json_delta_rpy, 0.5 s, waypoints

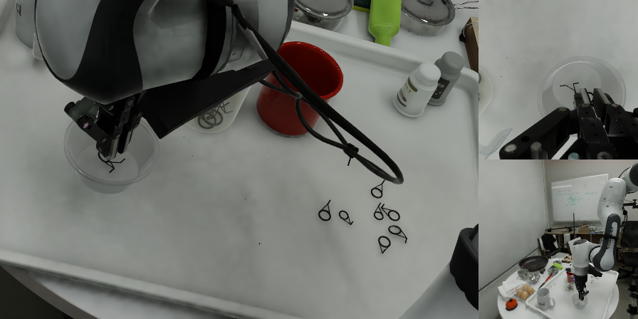R 418 215 66, -2 0 -100, -81 59 2, 11. Camera -93 177 705, 64 -11 -76, 14 -95 26

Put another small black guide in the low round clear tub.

{"arm": {"position": {"x": 5.6, "y": 2.9, "z": -26.0}, "rotation": {"roll": 0.3, "pitch": -1.1, "yaw": -1.8}, "grip": 0.00}}
